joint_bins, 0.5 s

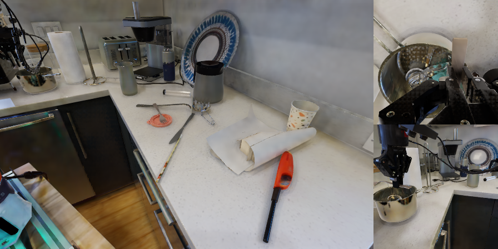R joints 35 24 32 -89 -15 118 5, 335 621 162, 5 12 -99, -91 42 1, 14. Camera 67 -597 405, 68 48 -55, 57 -82 0

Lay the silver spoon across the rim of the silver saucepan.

130 138 124 128 123 137 128 0
